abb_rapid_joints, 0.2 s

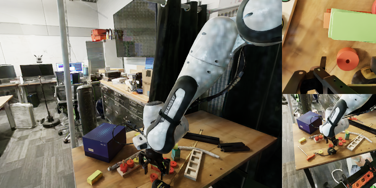R joints 3 22 3 -136 -2 158 -103, 500 57 25, 0 0 -100, -94 -35 0, 69. Camera 136 456 551, 71 -65 -26, -68 -73 -3
MoveAbsJ [3.1,22.3,2.9,-135.9,-1.7,157.8,-103.1], vmax, fine, tool0;
g_MoveTo 68.6;

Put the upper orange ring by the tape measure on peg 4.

g_MoveTo 28.0;
